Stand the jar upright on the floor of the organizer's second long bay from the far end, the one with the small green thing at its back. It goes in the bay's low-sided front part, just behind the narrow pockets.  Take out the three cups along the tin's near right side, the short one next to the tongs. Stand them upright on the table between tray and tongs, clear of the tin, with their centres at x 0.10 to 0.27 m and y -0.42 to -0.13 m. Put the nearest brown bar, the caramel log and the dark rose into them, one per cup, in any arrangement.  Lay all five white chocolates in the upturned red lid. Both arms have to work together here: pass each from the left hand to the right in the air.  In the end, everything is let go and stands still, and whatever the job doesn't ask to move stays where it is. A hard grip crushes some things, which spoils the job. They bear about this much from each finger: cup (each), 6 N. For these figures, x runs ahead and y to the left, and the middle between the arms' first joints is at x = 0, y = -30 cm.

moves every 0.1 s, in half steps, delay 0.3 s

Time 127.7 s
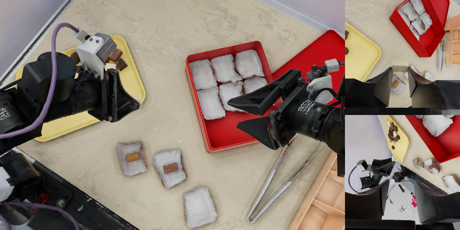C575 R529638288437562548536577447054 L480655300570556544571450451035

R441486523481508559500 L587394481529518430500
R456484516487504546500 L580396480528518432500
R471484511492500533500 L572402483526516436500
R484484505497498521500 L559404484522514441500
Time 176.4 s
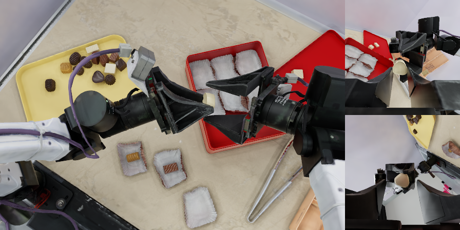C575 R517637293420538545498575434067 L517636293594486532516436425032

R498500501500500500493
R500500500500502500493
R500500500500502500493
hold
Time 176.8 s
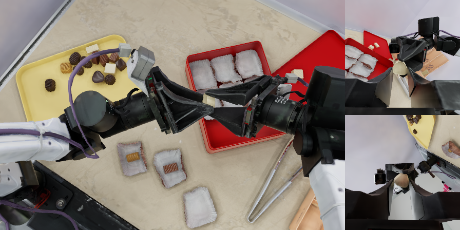C575 R517637293420538545498575434033 L517636293594486532516436425032

hold
L500500500500502500514
L500500500500502500514
L501500497500502500511
hold
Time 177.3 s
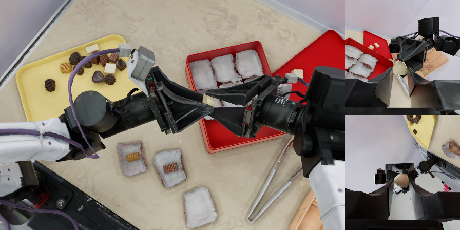C575 R517637293420538546498575434033 L517636293594486532516436425033

hold
hold
L470500498498500501508
L441498500497498502508
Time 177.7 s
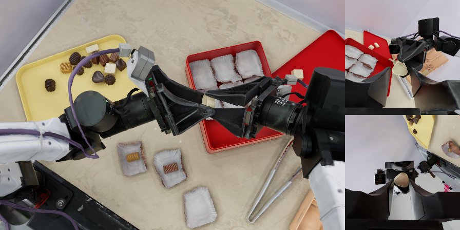C575 R517637293420538546498575433033 L517636293594486532516436425044

L433500499497498502506
R528506506501500483490 L425516519488488515500
R555512513500502467490 L431540534478482526500
R579516516499504453490 L429568549468476539500
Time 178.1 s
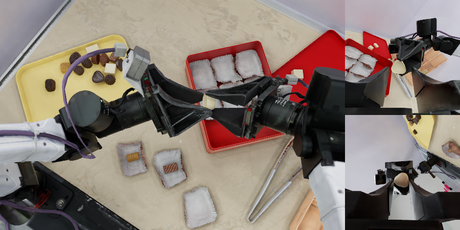C575 R517637293420539546498575434033 L513634293593484532515437424052

R593534517496504448490 L426584559461472543500
R574556505487504461490 L445588544463478540500
R571570500482502460490 L446586546461476539500
R574566501482502457490 L444574550462474538500
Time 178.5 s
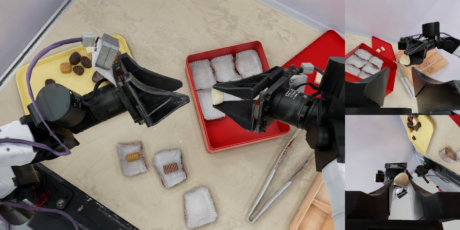C575 R522632295427546550507579439032 L503630298591488540524436427052

R563550503488502463490 L450552544470476528500
R576546504491502459490 L443544548470474528500
R582550503488504455490 L438552548467472530500
R567542505489502464490 L446546541471474525500
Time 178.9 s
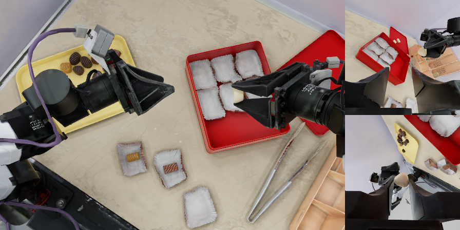C575 R532637297438560551521574436032 L496639306586509550542433439052

R577544506489504460490 L441544545470472528500
R582550503487504456490 L435550543467470530500
R570546503487502464490 L442540539474474526500
R577550499489504460490 L436546545470470528500
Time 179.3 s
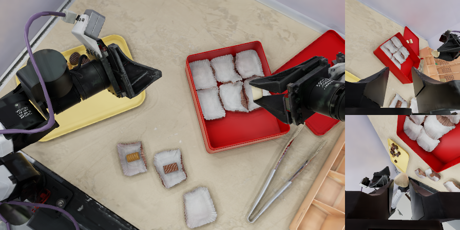C575 R541638299452571552533570436032 L489643313578523558556433451052

R583556493487504456490 L432558545468470532500
R570552494488502463490 L441552537471474530500
R578550496489504460490 L432550543473470531500
R587548499490504454490 L429552540472470534500
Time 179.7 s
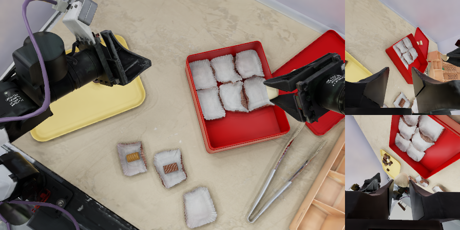C575 R549641300467578552543562434032 L482645320569536563567435464052

R574542501491504463490 L437544535476474529500
R584542506492504458490 L429548540475472532500
R592540511493504452490 L425550538472470534500
R581536513494504461490 L435542532476474529500
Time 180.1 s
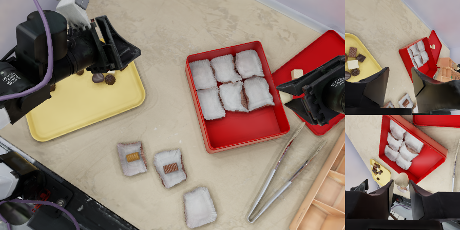C575 R557645299482584551552552432032 L475649328556551566578440480052

R589536517496504455490 L428544536475472532500
R598536521495506451490 L421546536472470534500
R586532519495504458490 L431540529476474529500
R594530521496506455490 L424542534474472533500
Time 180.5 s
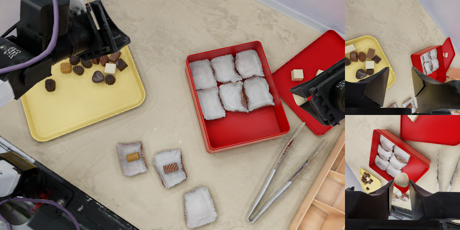C575 R565648299498587550559541431032 L469653335542562566585448494052

R602530523495506451490 L419544530471470537500
R589524522497504457490 L429536523475474532500
R597524526497506454490 L420540527474472533500
R603526528495506451490 L414544521470470535500
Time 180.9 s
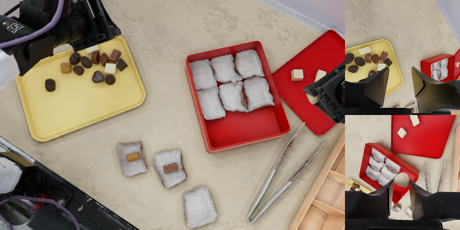C575 R574650301514586549565530430032 L462657342528572563590458508052

R588526523495506458490 L426536518474474530500
R590536526493506459490 L430548513473476531500
R592538530494508461490 L433560499470478531500
R591556532494508464490 L443578491467482530500
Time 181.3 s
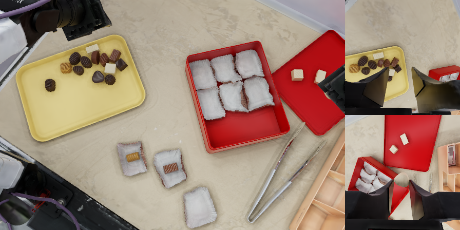C575 R584651304530581550569518429032 L455661350512580559593470522052

R587574533494508468490 L450592484463486528500
R573582530496506474490 L458572475471488521500
R557582523495504482490 L465540475480490517500
R548580520494504487490 L468510480489492512500
